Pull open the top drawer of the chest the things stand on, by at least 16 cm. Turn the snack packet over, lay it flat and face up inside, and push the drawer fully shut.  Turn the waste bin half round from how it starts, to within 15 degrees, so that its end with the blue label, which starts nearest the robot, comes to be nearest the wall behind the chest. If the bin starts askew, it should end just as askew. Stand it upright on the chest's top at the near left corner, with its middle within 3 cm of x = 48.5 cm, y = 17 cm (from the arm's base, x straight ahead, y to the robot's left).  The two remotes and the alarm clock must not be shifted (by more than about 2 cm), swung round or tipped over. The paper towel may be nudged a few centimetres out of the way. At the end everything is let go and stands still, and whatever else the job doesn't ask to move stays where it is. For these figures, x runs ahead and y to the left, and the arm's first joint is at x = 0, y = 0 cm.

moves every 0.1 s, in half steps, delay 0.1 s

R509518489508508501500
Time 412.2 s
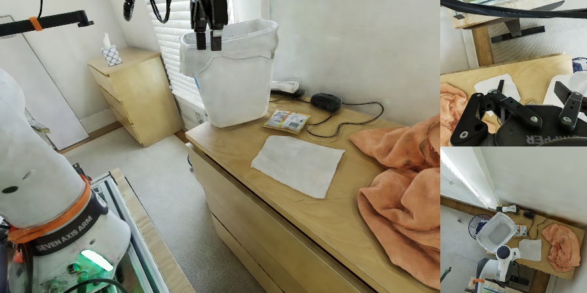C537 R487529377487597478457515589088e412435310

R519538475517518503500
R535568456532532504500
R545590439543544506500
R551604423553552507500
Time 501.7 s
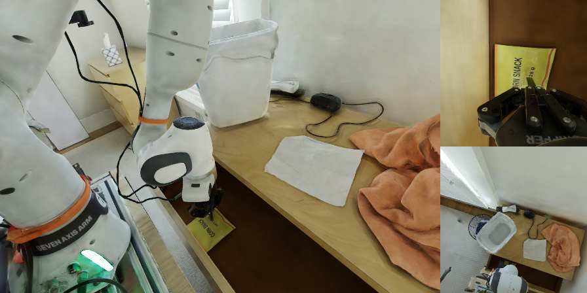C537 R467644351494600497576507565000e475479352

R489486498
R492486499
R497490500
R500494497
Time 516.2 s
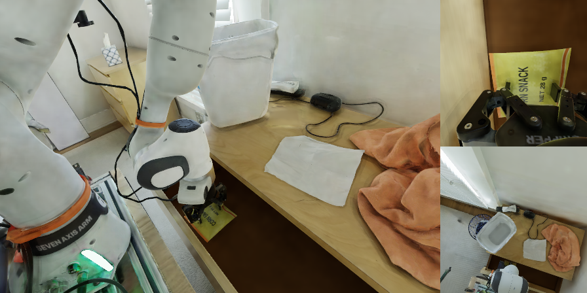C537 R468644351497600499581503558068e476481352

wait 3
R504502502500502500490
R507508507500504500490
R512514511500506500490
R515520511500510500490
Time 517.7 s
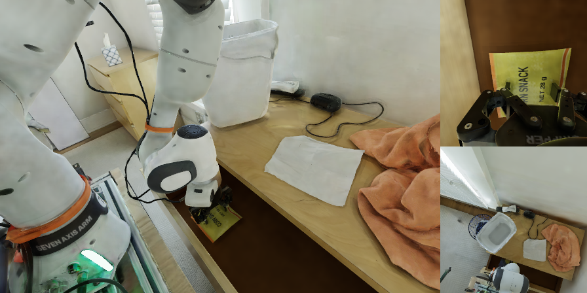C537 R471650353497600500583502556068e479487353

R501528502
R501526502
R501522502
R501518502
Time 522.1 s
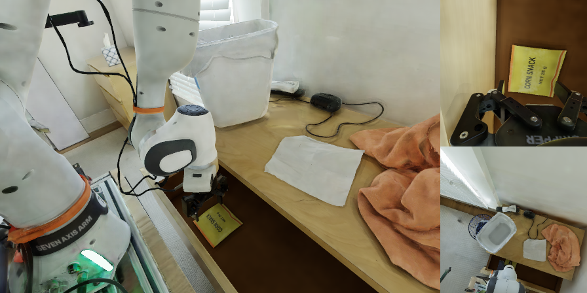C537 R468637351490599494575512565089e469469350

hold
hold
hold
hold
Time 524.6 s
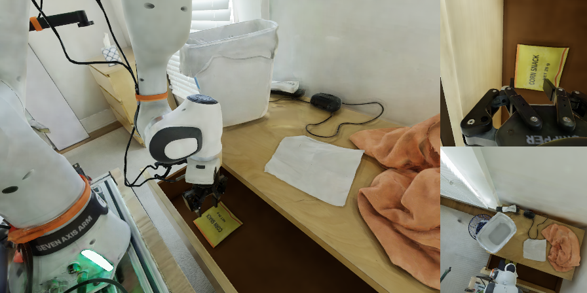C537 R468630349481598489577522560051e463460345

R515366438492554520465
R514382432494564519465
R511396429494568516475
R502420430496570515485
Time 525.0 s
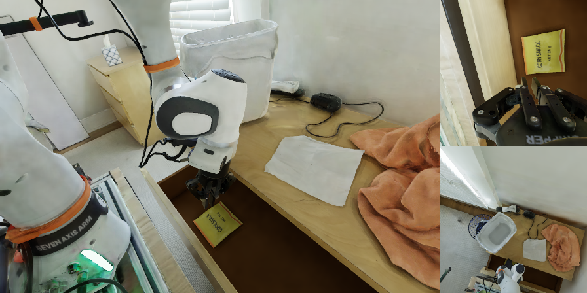C537 R472612341467594493588534534006e453446330

R497438429498572514495
R494452429498572511500
R492460430498572511500
R490462429498572511500
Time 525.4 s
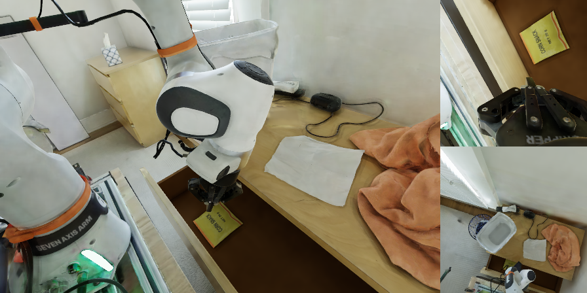C537 R474606331461592505592539502000e448442321

R488464430499572513500
R477468426501570512500
R465472422500568510500
R444484417501564509500
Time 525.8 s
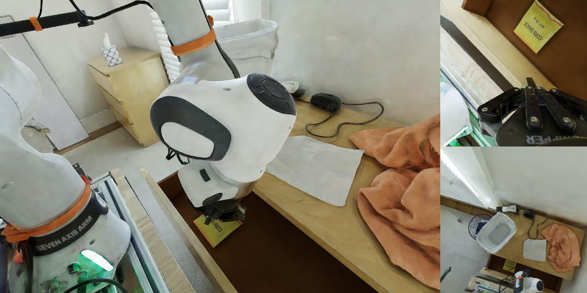C537 R474603319460590519585544471000e446440314

R429492415501558509500
R428510428500548507500
R436524440502540506500
R457546462501526502500
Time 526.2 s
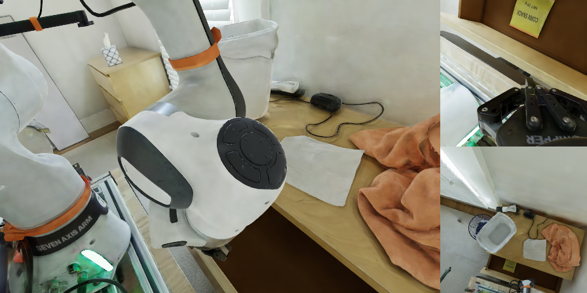C537 R466604308462588530572548450000e447440309

R471566472498514501500
R480572478496506501500
R486572483495500503500
R503552493e577544520
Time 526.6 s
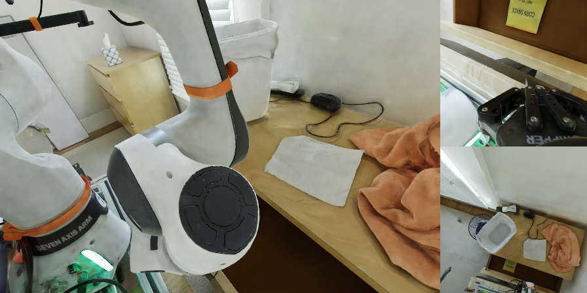C537 R462611306465587533569548446000e455444309

R518534502e553532519
R539520514497500500500
R552510529499504498500
R566506546504512495500
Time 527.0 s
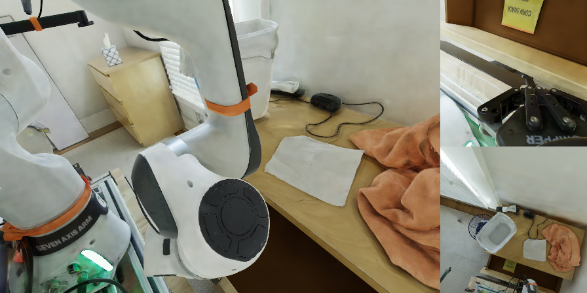C537 R466615307464588532569548446000e462448311

R579504562507522493500
R599502575511534488500
R610502582516540484500
R615502585522544482500
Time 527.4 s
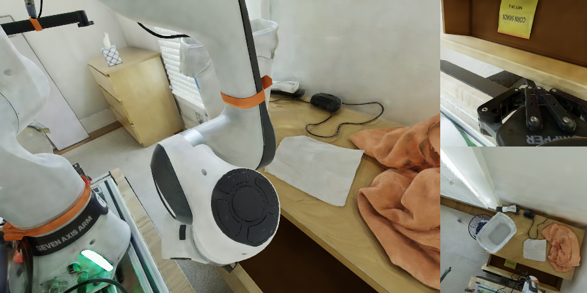C537 R476616316474589539564546438000e463449313

R614502584523546481500
R611502579523544481500
R607502574522542482500
R599502565518534487500
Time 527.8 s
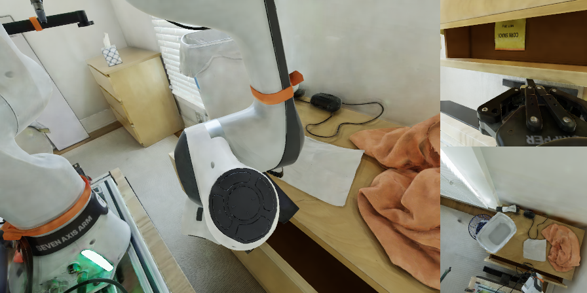C537 R491616327493586551553546429000e465451313

R590502559515526490500
R581502550510516493500
R572502545508510494500
R566502539506506498500
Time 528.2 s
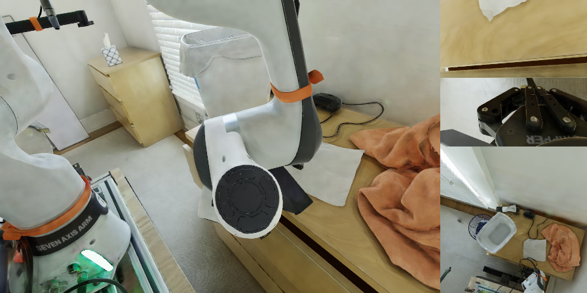C537 R501616336502584555548547426000e468453314

R562504537504506499500
R555504530503506500500
R552502529
R552498529
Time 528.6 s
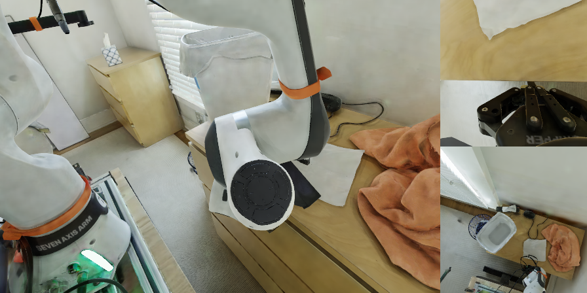C537 R505618338502583556548548427000e470454315

R552496529
R554494528
R554494528
R554492528
R554492528
R554492528
R554492528
R517488507502502499500
R481484487
R467460477502498499500
R453438467500496497500
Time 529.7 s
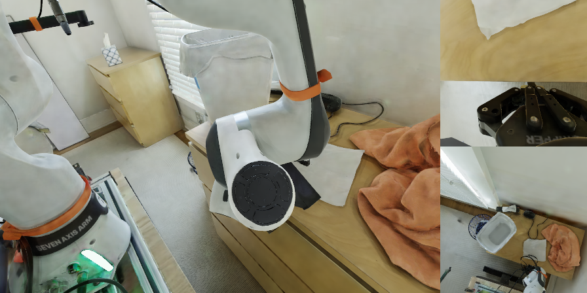C537 R504618338502583555548548426000e468453315

R449400465497490495514
R448370468495484493512
R455336480491478491524
R460316491489474488515
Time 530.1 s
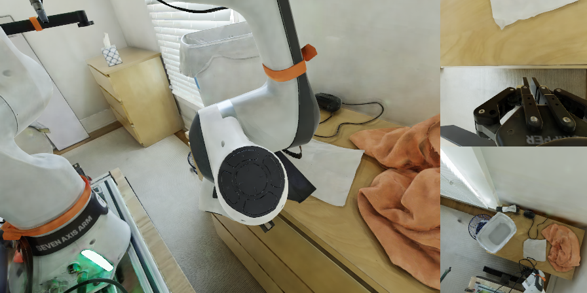C537 R500606334499585553555544430014e455446313

R461302503486472488529
R459300507485472486520
R455306512484470484530
R451314514481470484525
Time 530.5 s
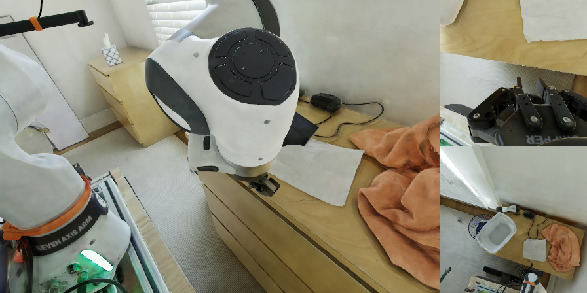C537 R500579336496588548570537439042e424436311

R448330527477466482518
R446342535475464481508
R444358549471460479500
R445368560468456478500
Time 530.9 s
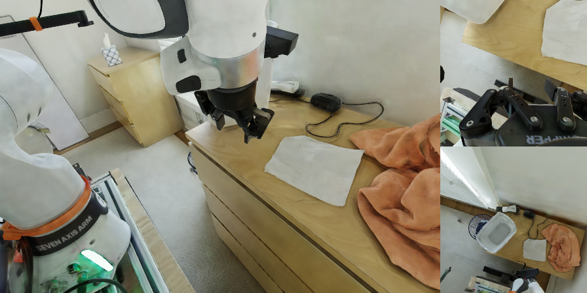C537 R494554345496592540585525453060e394438309

R451372573467454477500
R457372579467454477500
R460376582468454478500
R462380582468456478500
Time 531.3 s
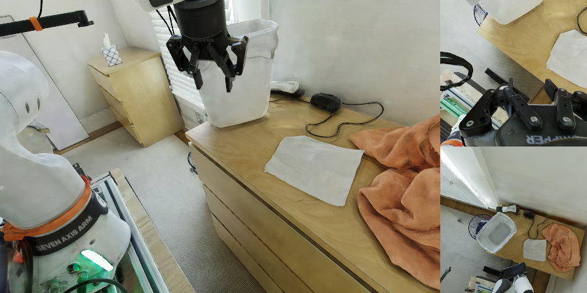C537 R488537358498596528596510473060e378444308

R460398589472460481500
R460412596473464482500
R452438606475470486500e506496513
R449456616476476487500e519488521
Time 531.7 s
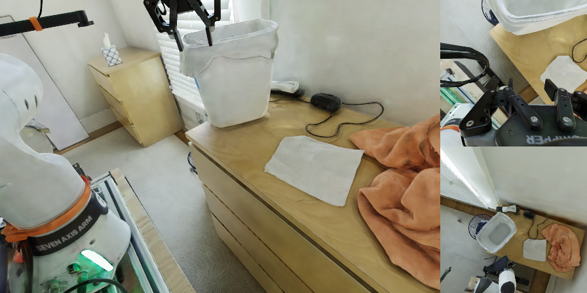C537 R479520378504598518600496500060e373447306

R448470624478480489500
R448476631479482490500
R452480631481484494500
R459484631482486495500
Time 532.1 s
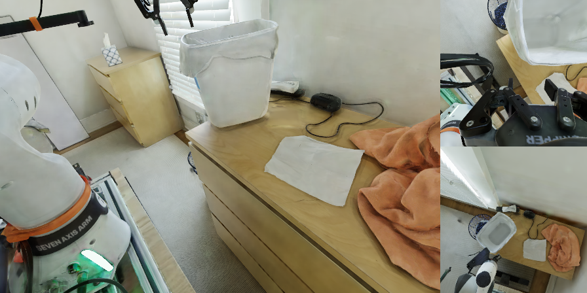C537 R468516399509599511598489514060e375446309

R473490619485490496500
R485496608486494498500
R503500585490500500500
R517504566493504500500
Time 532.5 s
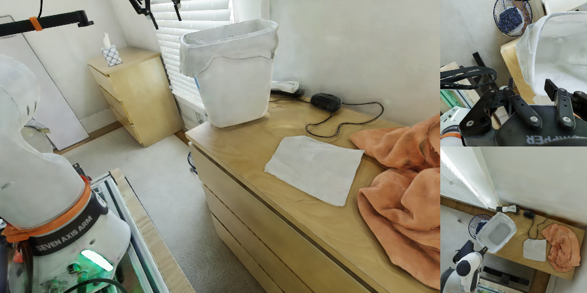C537 R460516416510599507597489522060e383442314

R527502539494506499500
R531500520496508498500
R529498507497508495500
R527498501497508492500
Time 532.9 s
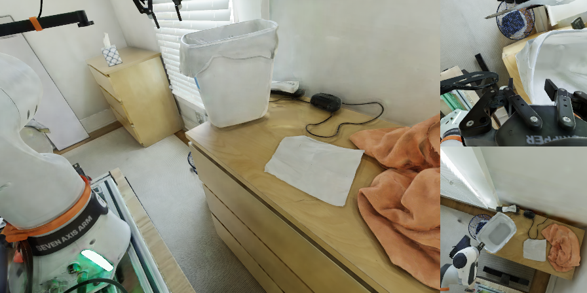C537 R460516421508600506597491523060e388440317

R528498498497508492500
R527498496497508492500
R523498498498506494500
R516500501
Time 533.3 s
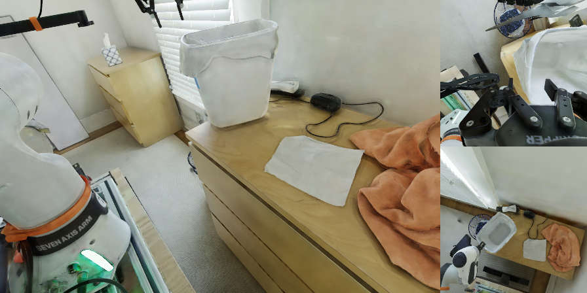C537 R462516421510599505597489520060e389440318

R509500503
R504500502
hold
hold
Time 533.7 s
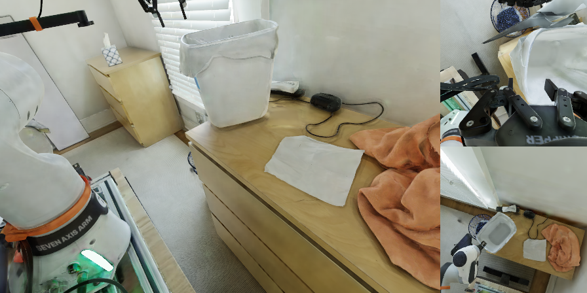C537 R463516421511599505597488520060e390440319

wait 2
R501518502
R502534503
R505562504500498500500
R509584503
R512592499
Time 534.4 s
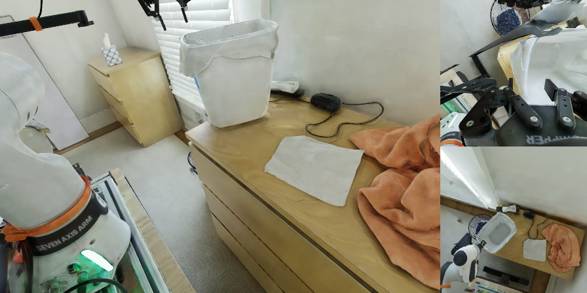C537 R464521423511599506597488520060e392439320

R510590498498498501500
R509572496
R508556494
R505534494499500498460
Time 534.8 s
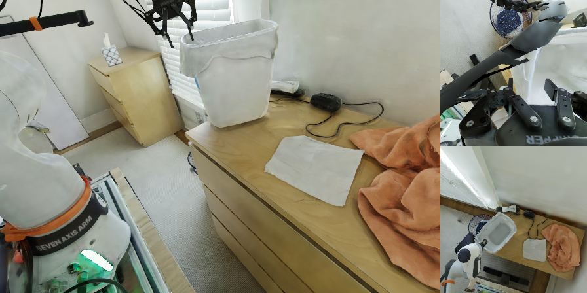C537 R465532424510599505597489522060e395438322

R503520491499500498460
R501512492499500498460
R500510490499502498460
R502510489499502498463
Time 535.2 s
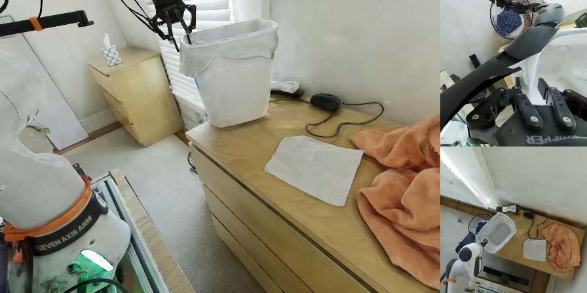C537 R465533424510599505597489522027e397438323

R502510489499502498473
R502508489499500498483
R501506492499500498493
R501506492499500498493
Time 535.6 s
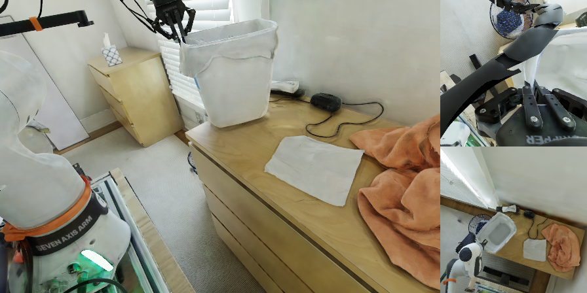C537 R465534424510599505597489522008e397438323

R501506492499500498493
R501506492
R501506492
R501506492
R500506493
R500496493
R500486493
R500472493
R501458494
R501446494
R499438496
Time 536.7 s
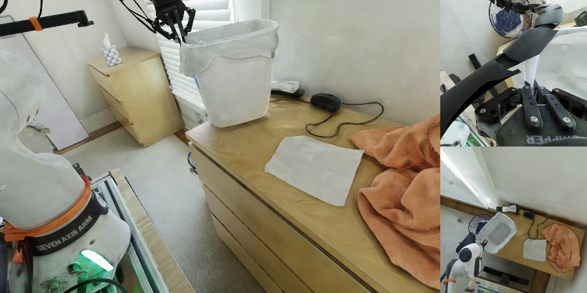C537 R466533423511599505597488521008e395438322

R497440500
R493446505
R492454506
R490460507
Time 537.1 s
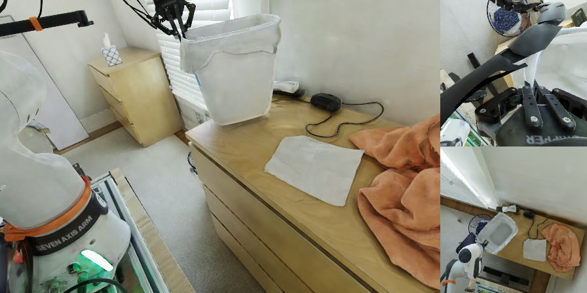C537 R467531422512599504597487520008e394439322

R490462507
R492466506
R493478505
R494490502
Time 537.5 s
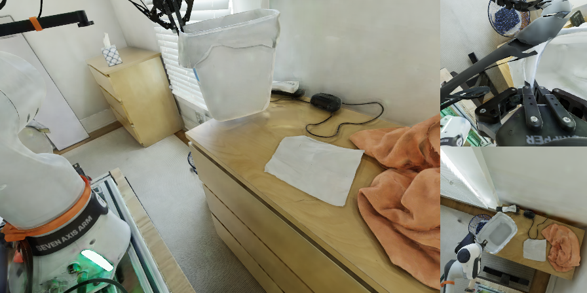C537 R466526423512599504597488521008e394439321

R496500501
R496506501
R497506500
R498506501
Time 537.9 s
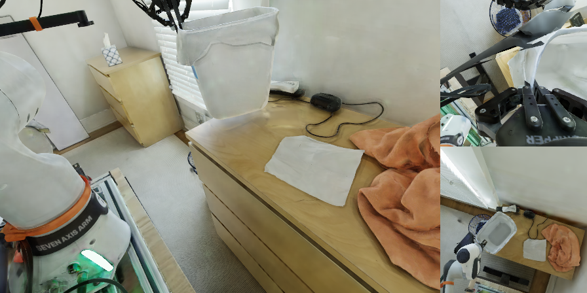C537 R466525423511599505597489522008e394439321

R500504500
R500504500
R500504500
R500504500
R502504499
R500504500
R500504500
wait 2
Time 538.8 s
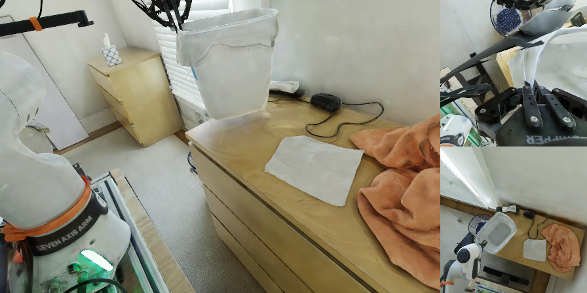C537 R465526423510599504597489522008e393439321

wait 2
R501502487502488499493
R502502472502476499493
R507502447500458497493
R512500426502446496493
R518496410501434494493
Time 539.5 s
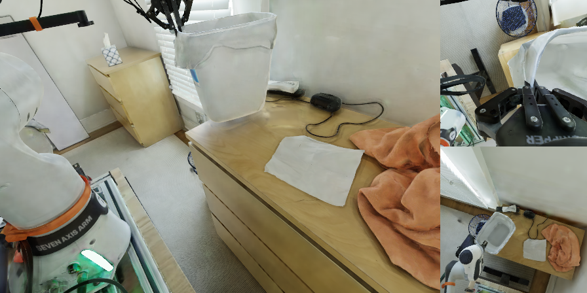C537 R465527417507600505592491538008e392439317

R520496403504428495493
R527494403505424494493
R530496406505422494493
R538496415505422494493
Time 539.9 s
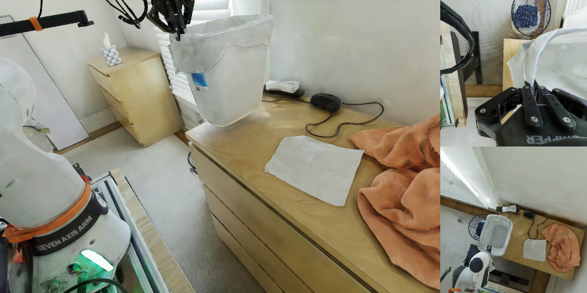C537 R469527403505600507571492570008e388439309

R543498421505422494493
R550498431504420495493
R556500437504420495493
R563500447503420493493
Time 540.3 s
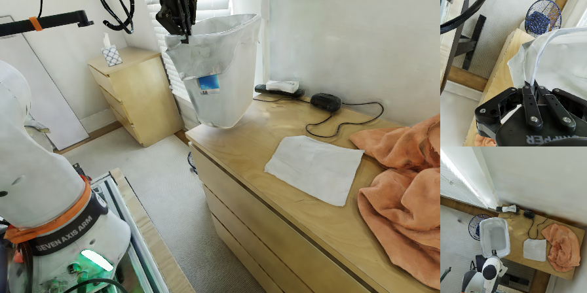C537 R474526393501599511542490590008e388440304

R566500454501420494493
R570502468499420496493
R574504480499418496493
R581502497498418497493
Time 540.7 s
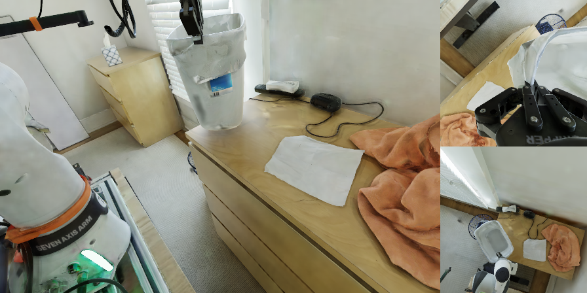C537 R484527384498599512498487599008e394438301

R588498512498418497493
R595498529496418498493
R598500539496420498493
R596504550496420501493
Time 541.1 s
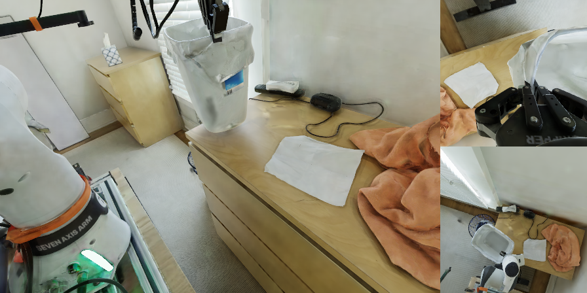C537 R495527385495599512458487590008e405436305

R592508555494418502493
R587510561494418502493
R580510566491418501493
R572508572491418501493
